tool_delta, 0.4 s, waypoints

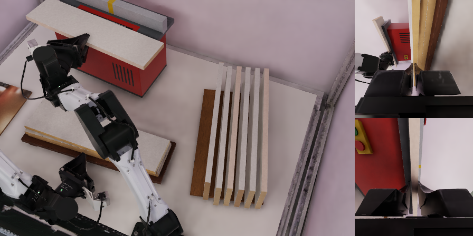R -284 831 879, 13 4 99, 2 -100 4, 15. L -272 997 561, 52 12 85, -4 99 -12, 0. Camera 1073, 0 82 58, 100 0 0

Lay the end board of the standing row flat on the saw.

R507502497495501500485 L500500500500500500500
